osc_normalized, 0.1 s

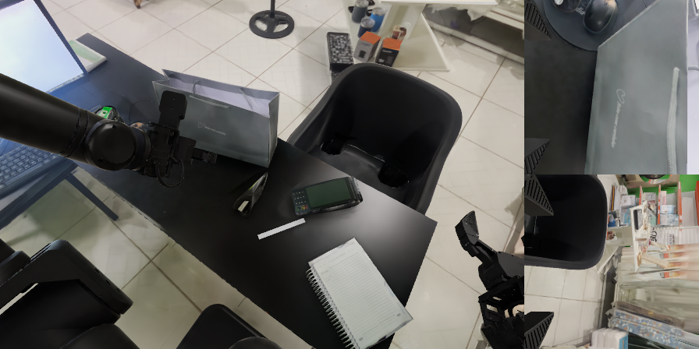R 608 -233 185, 94 20 -29, 20 -98 -1, 108. L 371 467 134, 37 36 -86, 44 -88 -18, 108. Camera 129 50 763, 42 29 -86, 58 -82 0

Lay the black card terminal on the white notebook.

[0.000, 0.000, 0.000, 0.000, 0.000, 0.000, -1.00, 0.061, -0.156, -0.018, -0.031, 0.044, -0.142, -0.99]
